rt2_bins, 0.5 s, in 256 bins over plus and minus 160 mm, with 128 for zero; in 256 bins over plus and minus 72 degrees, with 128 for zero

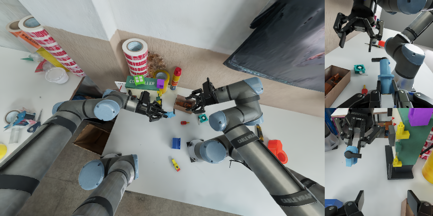R 281 -214 243, 14 70 -70, 97 -24 -5, 76. L 233 -78 236, -32 -90 -30, -94 26 24, 21. Camera 69 6 762, 37 -13 -92, -15 -99 7

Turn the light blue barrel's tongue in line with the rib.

0 103 154 157 139 136 128 33 128 128 128 128 128 128 255
